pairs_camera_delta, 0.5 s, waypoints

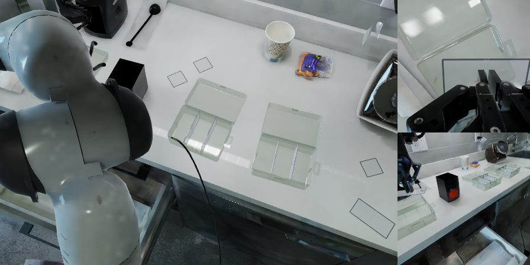R -397 -193 1017, -3 46 89, 64 69 -33, 6. Camera 962, 0 -45 -89

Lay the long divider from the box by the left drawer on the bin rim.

position x=+142 y=+27 z=-44 rotation rx=+0.2 ry=+5.9 rz=+7.6 grip=-6
